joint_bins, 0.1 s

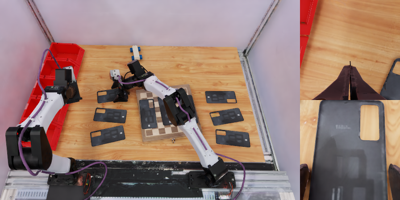R joints 36 156 130 -19 -58 -41, 423 163 18, -20 90 -38, 98 22 0, 83. L joints 2 83 56 -29 -7 -12, 341 325 105, 55 13 -82, 26 -97 2, 1. Camera -157 -26 992, 49 0 -87, 2 -100 1

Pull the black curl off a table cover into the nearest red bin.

128 126 127 132 127 129 255 134 123 127 124 131 133 0
